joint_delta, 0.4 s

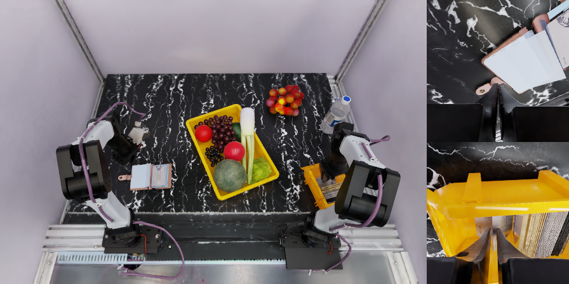R joints -19 85 50 -54 16 55, 200 -393 51, -6 -27 -96, -96 -26 14, 5. L joints 11 98 61 -54 11 43, 253 351 43, 2 -19 -98, -53 -84 15, 0. Camera -172 14 963, 50 1 -86, 0 -100 -1

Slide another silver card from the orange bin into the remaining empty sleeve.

R506511504500502506495
